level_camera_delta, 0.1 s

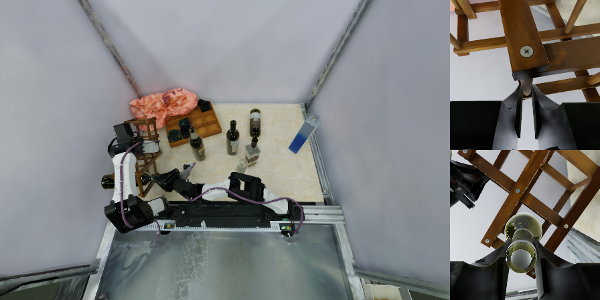R -350 809 283, -81 11 58, -1 98 -20, 28. L -497 741 422, -38 78 49, 7 56 -83, 12. Camera 973, -2 88 47, 100 2 0

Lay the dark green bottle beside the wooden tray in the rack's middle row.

R509469500499507513472 L509496503502506504488
